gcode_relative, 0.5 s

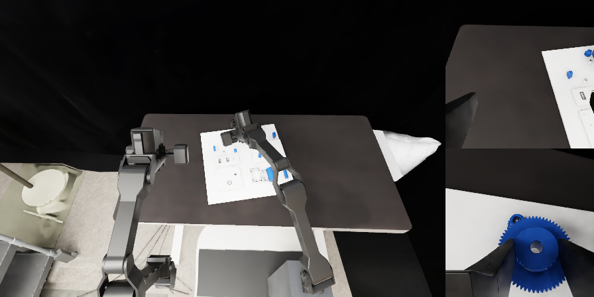R 606 -1 63, 65 25 -72, 35 -94 0, 31. L 353 252 299, 78 0 -62, 2 -100 1, 86. Camera -95 24 945, 57 4 -82, 3 -100 -3

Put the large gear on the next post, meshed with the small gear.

T1 G91 G1 X-8.8 Y29.3 Z-3.4 A0.0 B0.0 C1.9 S26.9
